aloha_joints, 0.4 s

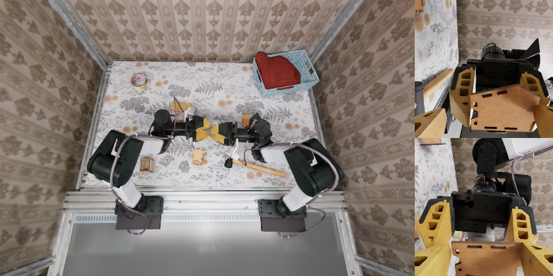R joints 26 106 35 71 -61 -90, 281 -5 168, 5 100 -1, 1 1 100, 54. L joints -22 109 40 63 69 -90, 301 20 158, 0 -100 -3, 11 -3 99, 73. Camera 23 21 850, 33 0 -94, 2 -100 1
[-0.393, 1.899, 0.694, 1.101, 1.196, -1.573, 0.78, 0.462, 1.845, 0.606, 1.234, -1.071, -1.576, 0.58]

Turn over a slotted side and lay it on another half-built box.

[-0.377, 1.863, 0.666, 1.117, 1.180, -1.534, 0.78, 0.466, 1.840, 0.605, 1.208, -1.102, -1.586, 0.46]
